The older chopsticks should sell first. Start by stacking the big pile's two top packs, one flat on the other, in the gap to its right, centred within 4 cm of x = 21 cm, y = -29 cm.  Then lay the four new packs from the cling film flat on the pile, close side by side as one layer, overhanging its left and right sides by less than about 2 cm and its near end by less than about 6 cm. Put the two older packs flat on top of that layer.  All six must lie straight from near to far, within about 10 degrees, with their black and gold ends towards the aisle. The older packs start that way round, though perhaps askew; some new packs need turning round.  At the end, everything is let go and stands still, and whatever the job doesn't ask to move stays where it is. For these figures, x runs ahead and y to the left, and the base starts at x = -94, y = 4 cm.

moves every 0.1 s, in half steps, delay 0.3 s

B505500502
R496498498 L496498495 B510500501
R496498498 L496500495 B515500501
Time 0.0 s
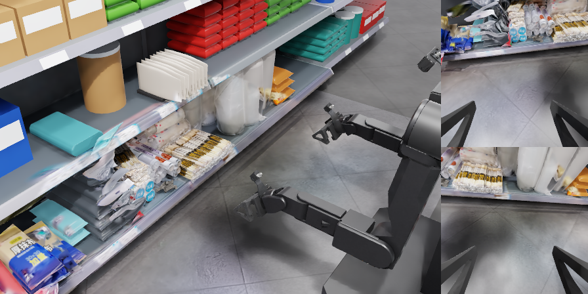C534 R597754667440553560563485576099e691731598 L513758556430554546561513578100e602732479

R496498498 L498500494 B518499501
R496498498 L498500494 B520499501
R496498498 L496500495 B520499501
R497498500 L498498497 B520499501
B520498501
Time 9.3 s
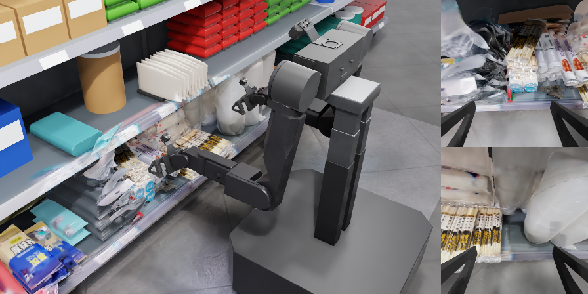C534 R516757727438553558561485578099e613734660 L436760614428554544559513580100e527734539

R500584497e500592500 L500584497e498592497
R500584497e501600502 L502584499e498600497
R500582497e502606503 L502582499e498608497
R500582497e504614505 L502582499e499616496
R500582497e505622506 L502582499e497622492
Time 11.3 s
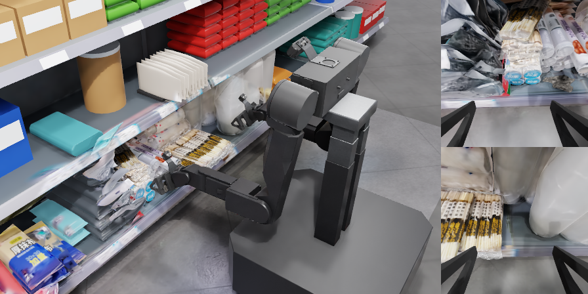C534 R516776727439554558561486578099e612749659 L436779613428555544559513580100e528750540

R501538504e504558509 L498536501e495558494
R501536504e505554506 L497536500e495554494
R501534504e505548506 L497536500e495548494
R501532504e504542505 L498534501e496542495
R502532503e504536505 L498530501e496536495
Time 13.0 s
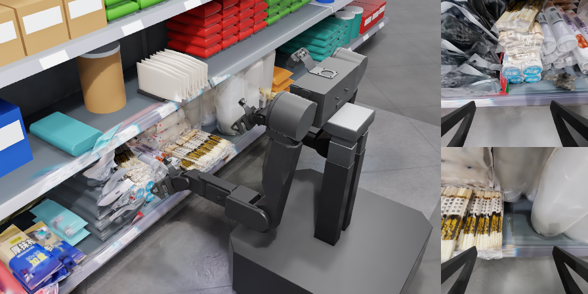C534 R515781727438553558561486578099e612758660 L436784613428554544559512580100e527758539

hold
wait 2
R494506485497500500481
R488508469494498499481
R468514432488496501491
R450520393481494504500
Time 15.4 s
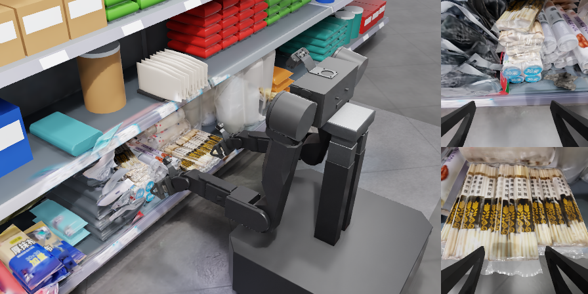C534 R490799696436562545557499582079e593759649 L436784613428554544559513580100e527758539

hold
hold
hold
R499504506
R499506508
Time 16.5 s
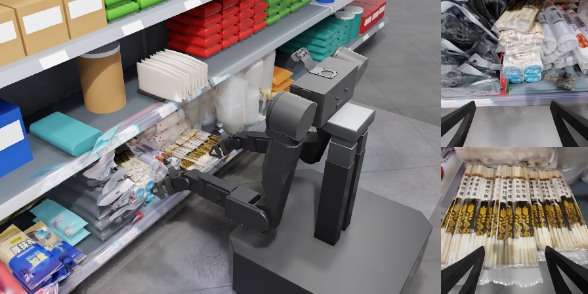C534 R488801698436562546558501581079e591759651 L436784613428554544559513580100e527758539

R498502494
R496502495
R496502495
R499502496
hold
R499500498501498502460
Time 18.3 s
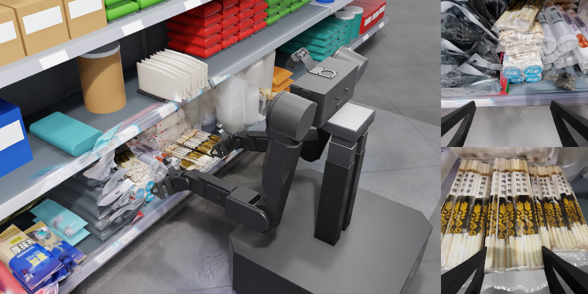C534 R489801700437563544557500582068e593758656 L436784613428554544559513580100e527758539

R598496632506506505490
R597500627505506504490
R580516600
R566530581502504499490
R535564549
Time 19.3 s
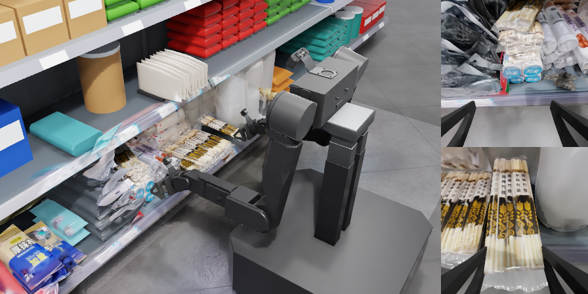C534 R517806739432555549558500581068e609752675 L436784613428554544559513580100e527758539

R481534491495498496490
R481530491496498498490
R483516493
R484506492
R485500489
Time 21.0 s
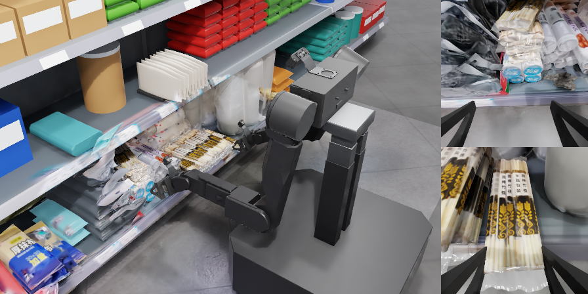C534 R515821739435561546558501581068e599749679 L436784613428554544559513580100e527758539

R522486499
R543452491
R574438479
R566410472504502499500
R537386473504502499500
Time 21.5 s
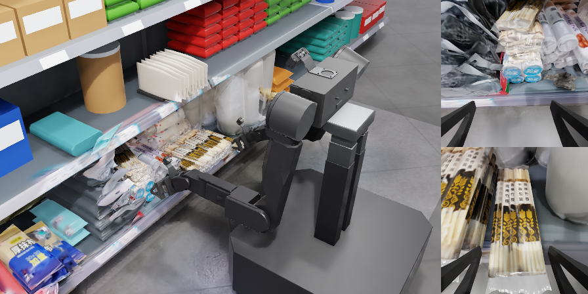C534 R515816738435561545557501582088e603750678 L436784613428554544558513580100e527758539

R492386454504500505500
R472402441505498506500
R450450403
R430486373
R413504353492494503500
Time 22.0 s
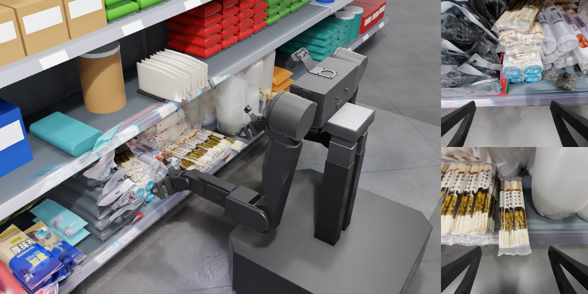C534 R522796732438563547560498580088e617754669 L436784613428554544559513580100e527758539

R414502357494494502500
R420502370
R419500371
R415506376
R414508385
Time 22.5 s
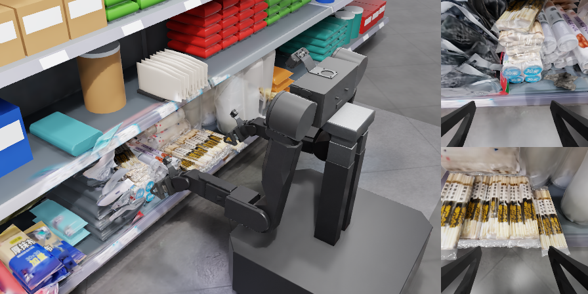C534 R504790706438562548559498580088e606759655 L436784613428554544559513580100e527758539

R423530425
R433546455e439490507
R461554484e458490528
R478548494500496493500
R501536502
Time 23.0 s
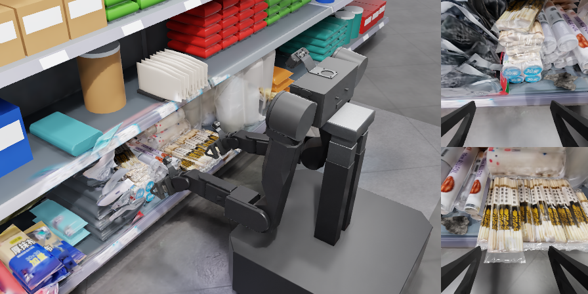C534 R483790682435560547559501581088e590760643 L436784613428554544559513580100e527758539

R508526501
R507514500
R507512500
R507512500
R507512500
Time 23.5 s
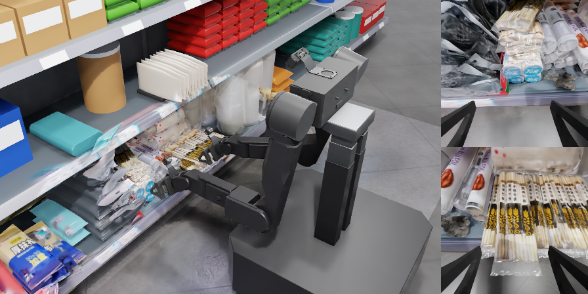C534 R478795681436561546558499582088e584758646 L436784613428554544559513580100e527758539

R507510500
R506508501
R506508501
R506508501
R506506501
R503504500
hold
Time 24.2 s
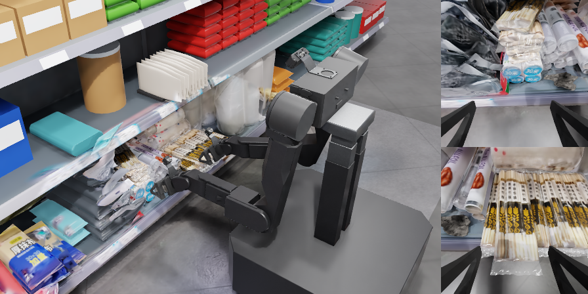C534 R478796681436562546558500581088e584758646 L436784613428554544559513580100e527758539

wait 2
R496512501
R491522501
R490536503
R480530507e476490528
R477520509e475488530
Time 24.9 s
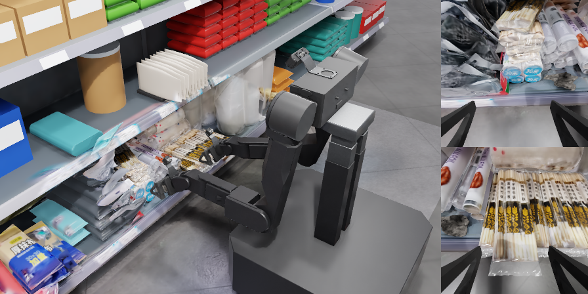C534 R479798681436562546558499581088e584758647 L436784613428554544559513580100e527758539

R480514507
R492510506
R496506501
R494496502
R492492503
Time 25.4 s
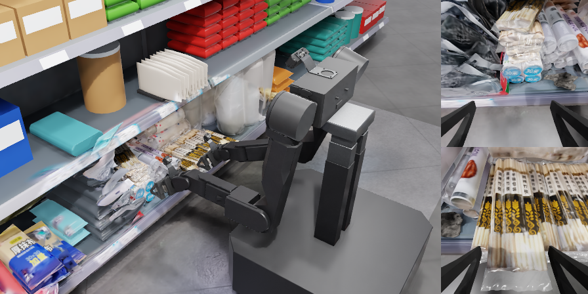C534 R476805683437562546558500581088e580756650 L436784613428554544559513580100e527758539

R491492501
R491492501
R493494500
R494496499
hold
hold
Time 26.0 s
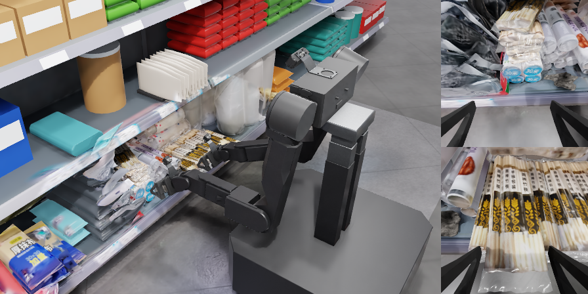C534 R476805683437563546558499581088e580756650 L436784613428554544559513580100e527758539

R498500497500498503460
R499500498500500503460
R503502500500500500460
R502502499500500500460
R502502499500500500460
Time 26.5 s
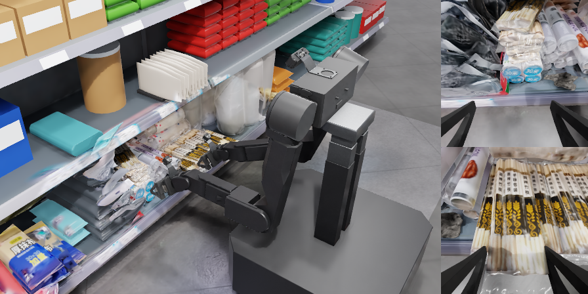C534 R475804683436562545558500582071e580756651 L436784613428554544559513580100e527758539

R502502499500500500460
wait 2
R509488506
R517474513
R534456540
R553450560
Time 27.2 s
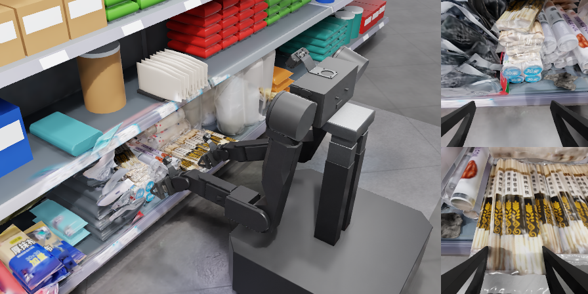C534 R476804683436562545558500582068e581756651 L436784613428554544559513580100e527758539

R572464596506502505490e579502561
R581478615506502508490e582496569
R591492629508502504490
R596498626504504505490
R592496621504504505490
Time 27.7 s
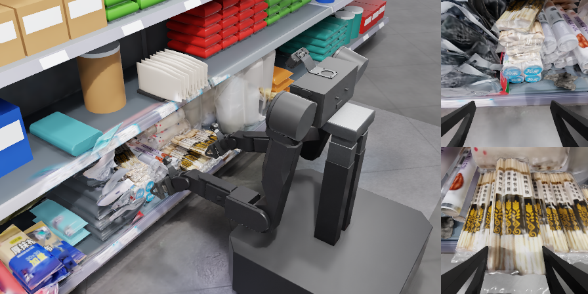C534 R485797695435562544557501582068e591757659 L436784613428554544559513580100e527758539

R592494624505504504490
R583498615504504502490
R579508606503504500490
R557540575
R537562555
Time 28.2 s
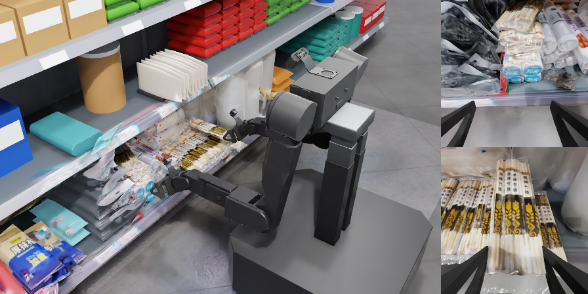C534 R505795724432557546557501582068e608753673 L436784613428554544559513580100e527758539

R518574529
R500562520
R489548508498502497490
R483544497494500495490
R482532496495498496490
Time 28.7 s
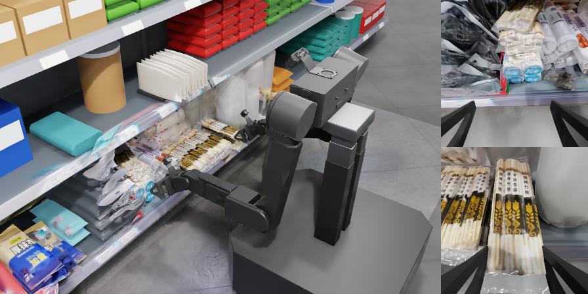C534 R517807738434557548559500581068e611749680 L436784613428554544559513580100e527758539

R486524501498500497490
R488512504
R487504499
R488500497
R490500493
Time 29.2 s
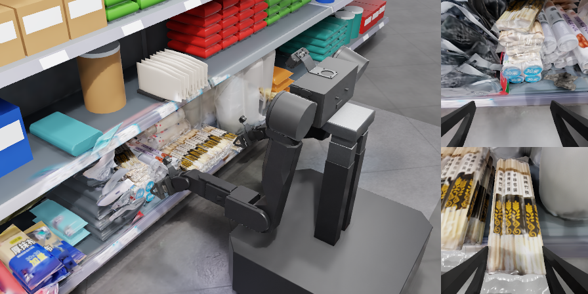C534 R516816739436561547559501581068e605748682 L436784613428554544559513580100e527758539

R490500493
R490500493
R488500494
R491500494
R496500498
hold
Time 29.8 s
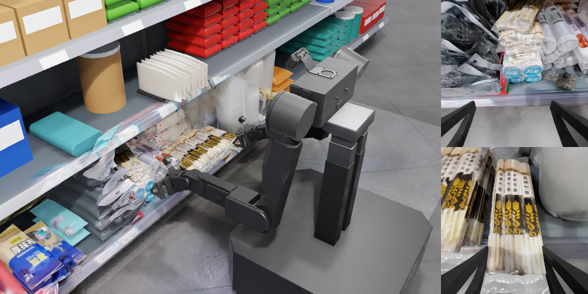C534 R516816739436561547559500581068e604748682 L436784613428554544559513580100e527758539

hold
hold
R504500505500500500520 L496494505500508497500
R506500508500500500520 L491484511503516493500
R515490507500500500518 L471462518502530489500
R525480504 L453438531504542485500
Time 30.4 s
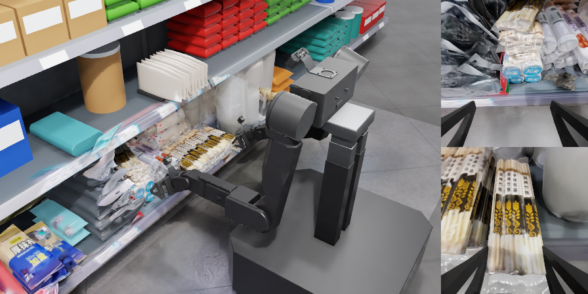C534 R514816738435561546559501581068e604748682 L437785614430555546561511579100e524757538

R545446494 L417434538503536490500
R570430481502500499500 L401454544500526493500
R564414462503484500500 L407488550500512493500
R539400452504468502500 L414508545
R513392439505460504500 L443520531496500495500
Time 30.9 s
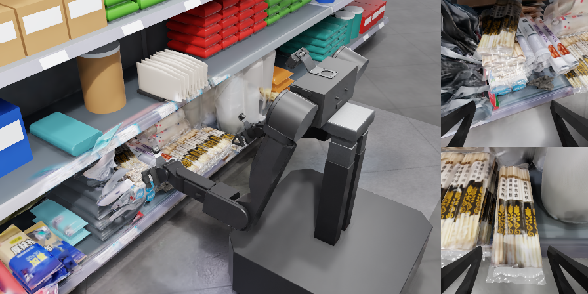C534 R517810736436562545558501582085e610748681 L428774621452560565581501559100e508751537

R498398422504458502500 L465518523496500495500
R488418415502464503500 L487510512
R485434417502468503500 L496506508
R494462440500478500500 L499500506
R501478464500486500500 L499500506
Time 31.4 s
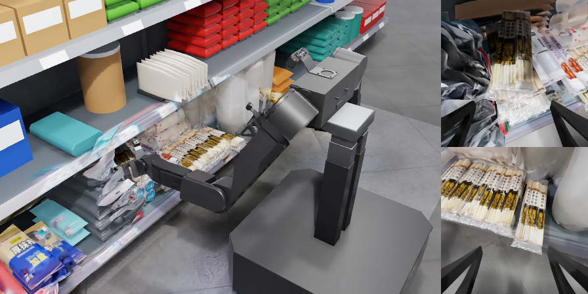C534 R522788722426562526533500594085e629744682 L412774629456561566582499557100e492742546

R508494484 L500498507
R511504492 L500498507
R512506496 L499498506
R513508498 L499498506
R513508498
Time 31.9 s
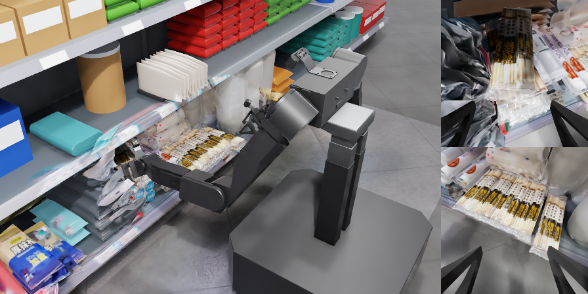C534 R519779712422561516520499598085e631743684 L412774629456561565583499556100e491742547

R513508498
R512506496
R505502496
hold
hold
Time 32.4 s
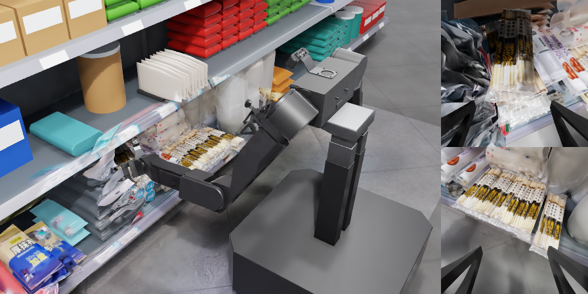C534 R520780711423562516520499598085e632742684 L411774630456561565583499556100e491742547

hold
hold
hold
hold
L495500506500504500500
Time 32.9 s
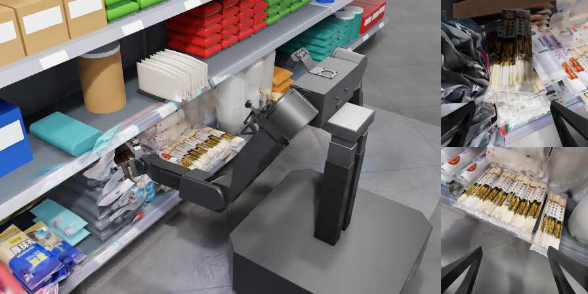C534 R520780711423562516519499598085e632742684 L412774630456561566583499556100e490741547

L487500512500508500500
L477504519497506500500
L471510521497504500500
L474520526
L478528528
L487526527
L491522519
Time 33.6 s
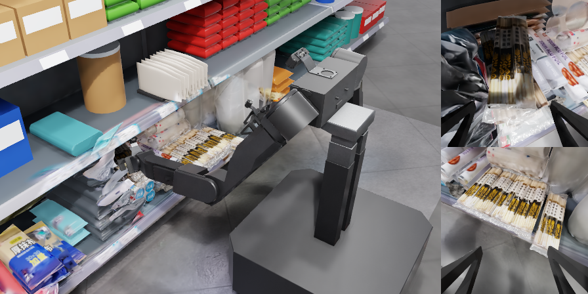C534 R520780711423562516519499598085e632742684 L407774635459560568586500551100e485737552

L494514505
L498510497
L501506494
L499504496
L500504497
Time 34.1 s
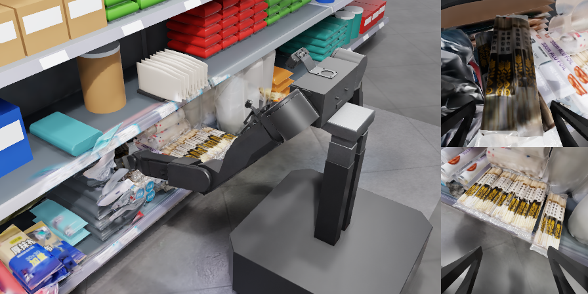C534 R520780711423562516519499598085e632742684 L404777641460561568586499551100e480732558

L500504497
L500504497
L500504497
L500504497
L500504497
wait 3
L500500497500500500460
L499500498500500500460
L499498498500500500460
L500500500500500500460
L500500500500500500460
